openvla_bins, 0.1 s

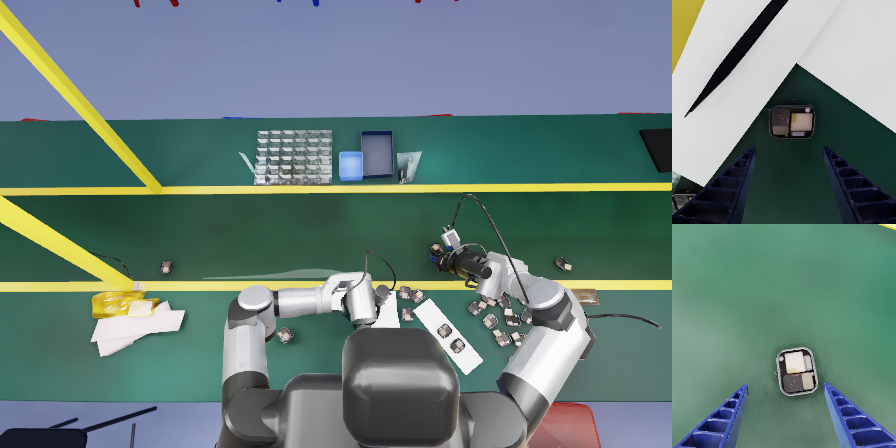R 360 98 1297, -30 -20 93, 88 -44 19, 66. L 57 308 1198, 2 42 91, 53 76 -37, 60. Camera 1259, -2 -42 -91

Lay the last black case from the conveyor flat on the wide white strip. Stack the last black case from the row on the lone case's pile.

128 126 130 128 128 128 162 129 128 129 128 128 128 147
